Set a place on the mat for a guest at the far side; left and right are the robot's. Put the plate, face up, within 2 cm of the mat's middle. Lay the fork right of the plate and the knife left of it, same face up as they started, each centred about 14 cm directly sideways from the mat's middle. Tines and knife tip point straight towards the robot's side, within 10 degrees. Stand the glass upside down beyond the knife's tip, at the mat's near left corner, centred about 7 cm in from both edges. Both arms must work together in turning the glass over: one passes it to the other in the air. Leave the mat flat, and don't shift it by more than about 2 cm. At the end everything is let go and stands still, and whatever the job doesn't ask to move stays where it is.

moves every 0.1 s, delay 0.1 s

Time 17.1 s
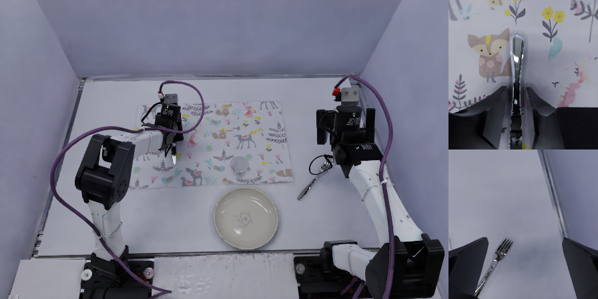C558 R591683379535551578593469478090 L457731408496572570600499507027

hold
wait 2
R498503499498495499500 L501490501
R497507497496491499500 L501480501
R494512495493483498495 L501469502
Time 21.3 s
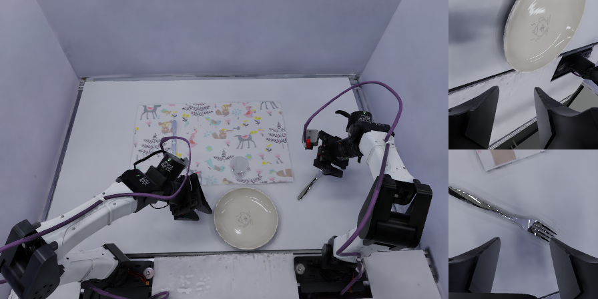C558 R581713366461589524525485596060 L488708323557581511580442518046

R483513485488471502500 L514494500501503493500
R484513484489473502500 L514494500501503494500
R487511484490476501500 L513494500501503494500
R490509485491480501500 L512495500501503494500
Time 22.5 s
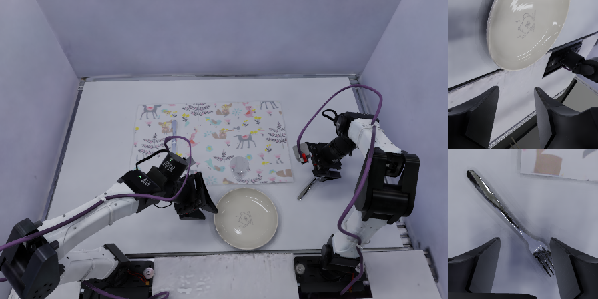C558 R577723363459591495486499599060 L492706323563577510576436516046

R494501491496497502500
R494501490496497502500
R494501490495497502500
R494501490495498502500
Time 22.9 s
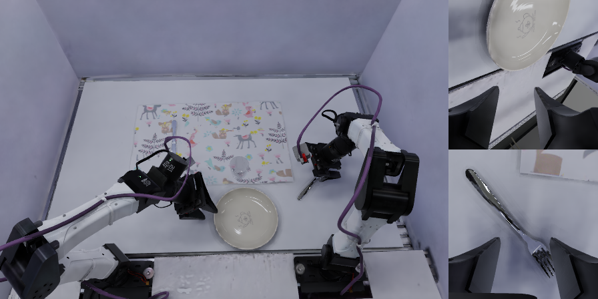C558 R577723363459591495485498599060 L492706323563577510576436516046

R495501489495498502500
R496500491496499501500
R497500493497500501500
R498500496
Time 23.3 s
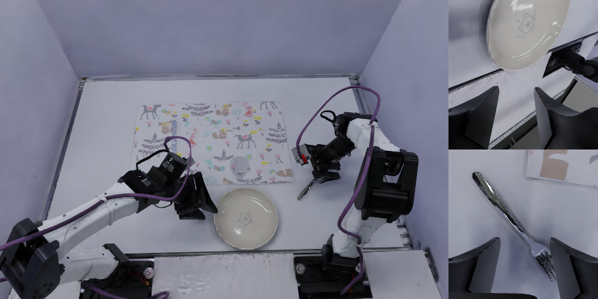C558 R576723361458591492483501599060 L492706323563577510576436516046

R499500498
hold
hold
hold
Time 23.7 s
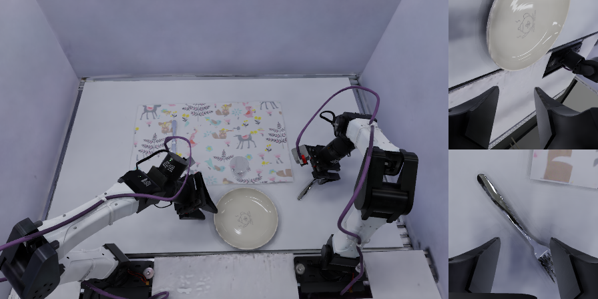C558 R576723360458590491483502598060 L492706323563577510576437516046

hold
R500503500
R500506499500502501500
R500508499
R501509501501503501500
R501509503502503501500
R501508504503504500500
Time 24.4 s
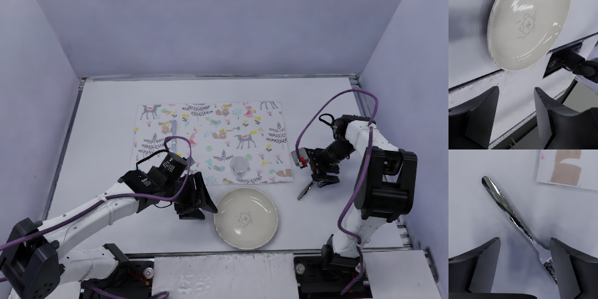C558 R576725359458590489483504598060 L492706323562577510576437516046

R501508504503504500500
R502508505503505500500
R502507505503505500500
R502507506503504500500
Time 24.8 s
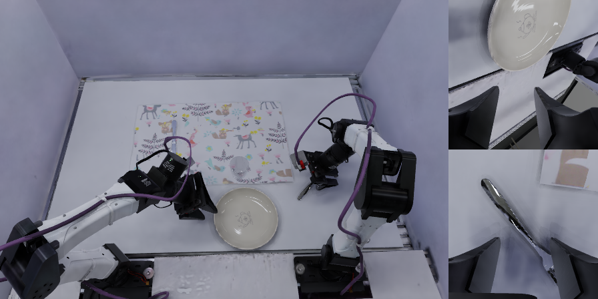C558 R575728358458590489484504599060 L492706323562578510576437516046

R502507506503504501500
R502507507503504501500
R502508506502503501500
R503509506502503500500
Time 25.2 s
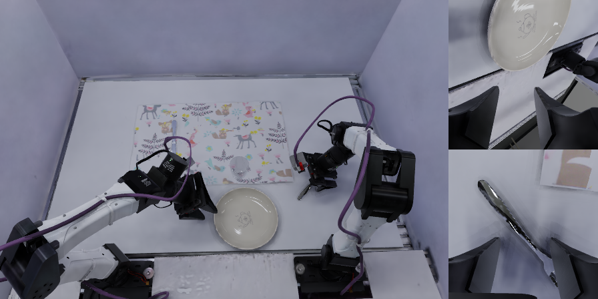C558 R575730358457590490485503599060 L492706323562578510576437516046

R503506506502503500500
R503507506502503500500
R500500500500500500500
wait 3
R501501500500501500482
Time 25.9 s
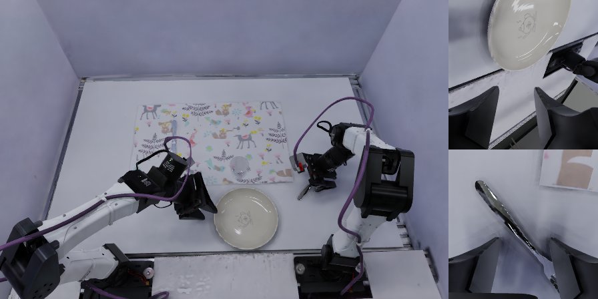C558 R575731358457590490485504599059 L492706323562578510576437516046

R501501500500501500482
R501501500500500500460
R501501500500500500460
R500501500500500500467
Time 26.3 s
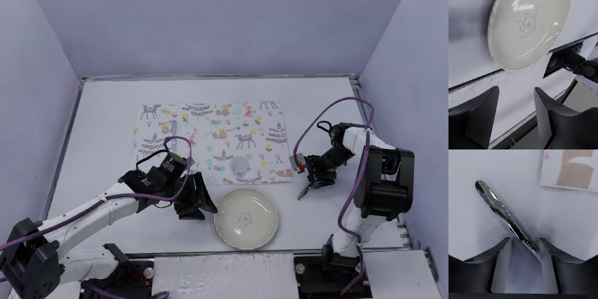C558 R575731358457590490485504599021 L492706323562578510576437516046

R500501501500500500491
R500501501500500500493
R500501501500500500493
R500501501500500500493
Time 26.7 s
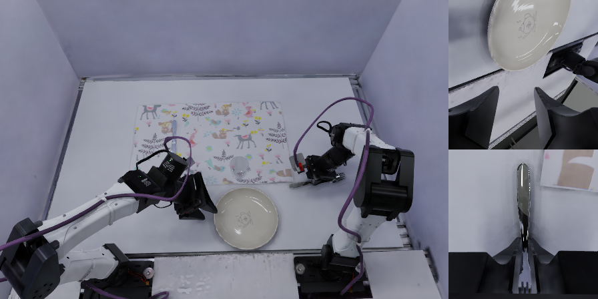C558 R575731358457590490485504599008 L492706323562578510576437516046

R500491501
R501482501
R501470501
R501459503
R501464503
R500472501
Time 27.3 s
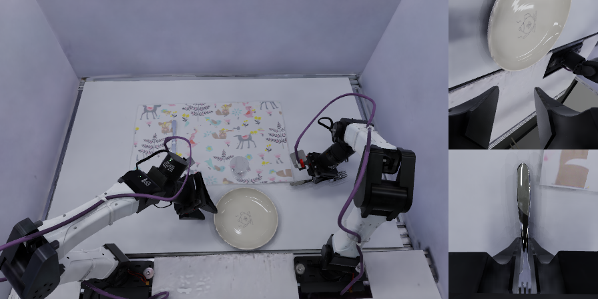C558 R575728358457589488485506599008 L492706323562578510576437516046

R500481499
R500485500
R501486503504500499493
R501486504505500499493
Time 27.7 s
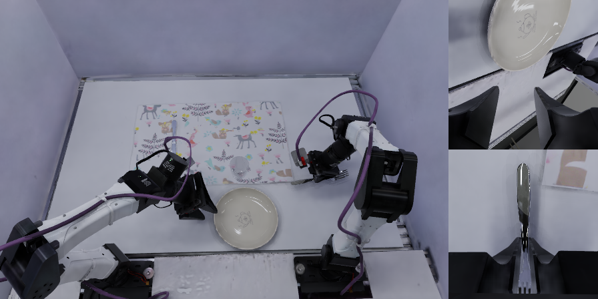C558 R575724357456589487485508599008 L492706323562578510576437516046

R501487505505500499493
R501490504503500499493
R501496503
hold
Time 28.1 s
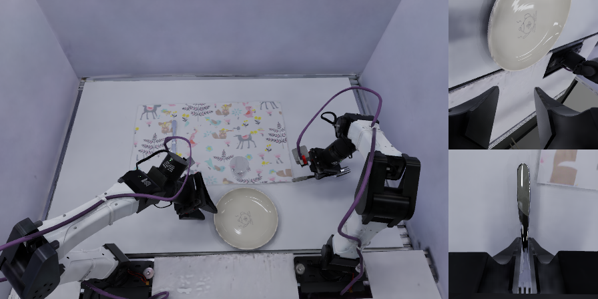C558 R575720358457590491485503599008 L492706323562578510576437516046

R500503499
R501503499
R501503499
R501503499
R500503499
R500503499
R501503499
R501503499
R501503499
R500502499
hold
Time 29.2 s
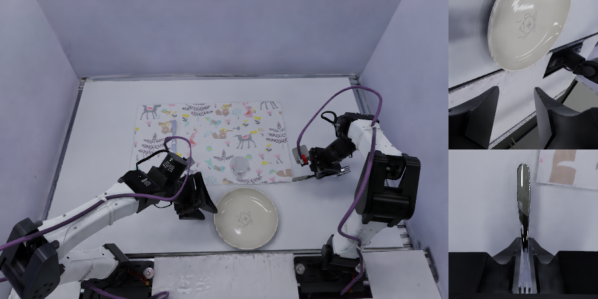C558 R575720358457590490485503599008 L492706323562578510576437516046

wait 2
R494501505500506500493
R489501511500511500493
R481501519500518501493
R473500525501523501493
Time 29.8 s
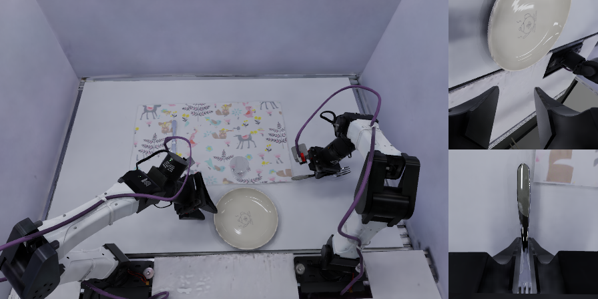C558 R575721359458590492491505599008 L492706323562578510576437516046

R469499530501528502493
R466497534502531502493
R466497537503532503493
R466496539503533503493
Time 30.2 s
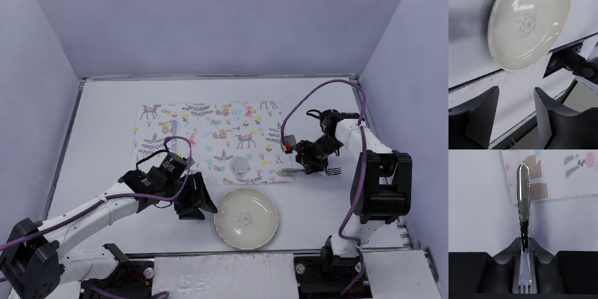C558 R567722364459591499514507599008 L492706323562578510576437516046

R468494542504533502493
R469492544505534501493
R470492545506534501493
R470492544506534501493
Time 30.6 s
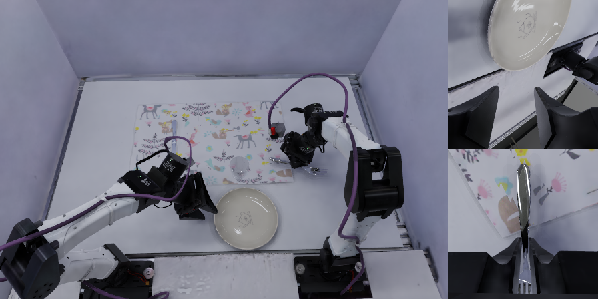C558 R557723372461592510541508591008 L492706323562578510576437516046

R470491545506533501493
R470491546507533501493
R469490546507533501493
R469490544507534501493
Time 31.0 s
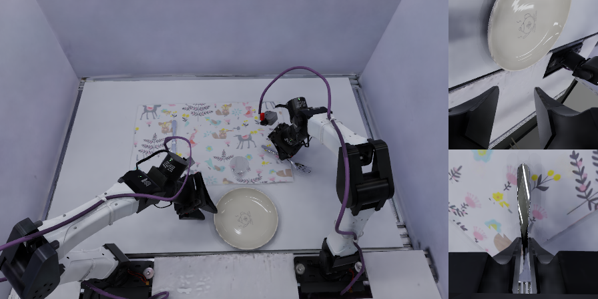C558 R550724380467592518563507577008 L492706323562578510576437516046

R469489545507534501493
R469489544507534501493
R470488544507534501493
R470489543507533501493
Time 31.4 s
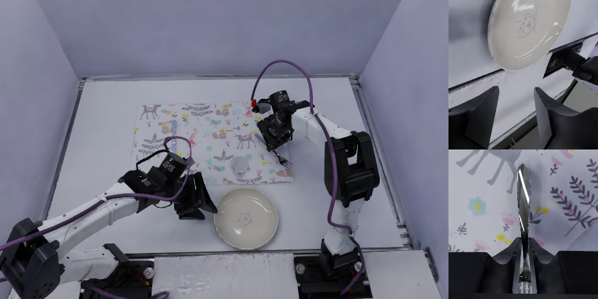C558 R540724390477593528585505553008 L492706323562578510576437516046

R471489541507533500493
R472490538506533500493
R475494533505531500493
R479497528505529500493
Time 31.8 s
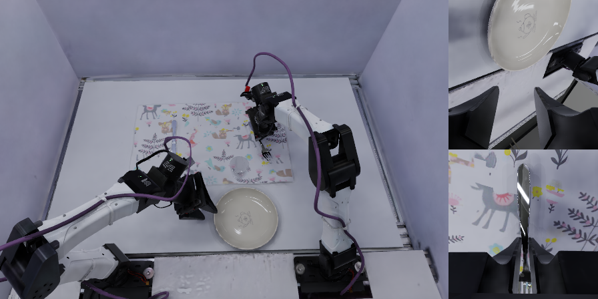C558 R531724401487592536596503527008 L492706323562578510576437516046

R487497521504522500493
R493501515504515499493
R496501512505510500493
R496502511506506500493
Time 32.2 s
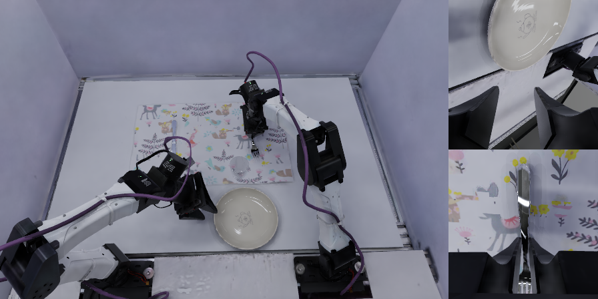C558 R527727405495593537600502508008 L492706323562578510576437516046

R495503512506504500493
R494504512506503500493
R494507510505502500493
R495507510506501500493
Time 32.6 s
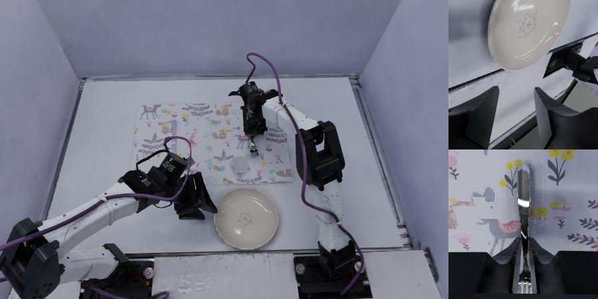C558 R527729405497593537600501504008 L492706323562578510576437516046

R495506509506501500493
R495504510506501500493
R495501510506501500493
R496501509505500500493
